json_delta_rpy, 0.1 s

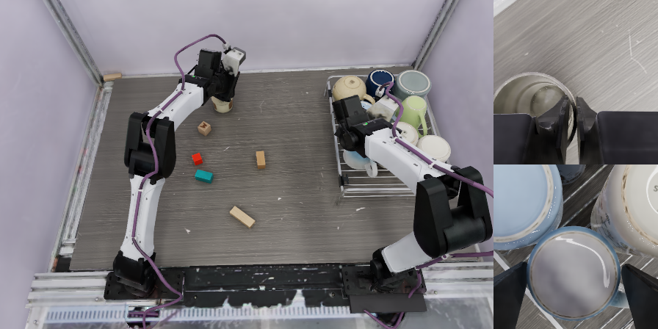R 349 -298 130, 56 -53 -64, -68 -73 1, 89. L 590 81 81, 65 -40 -65, -56 -82 -5, 8. Camera -178 0 942, 50 3 -87, -1 -100 -5

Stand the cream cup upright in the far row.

{"left": {"grip": 0.00}}
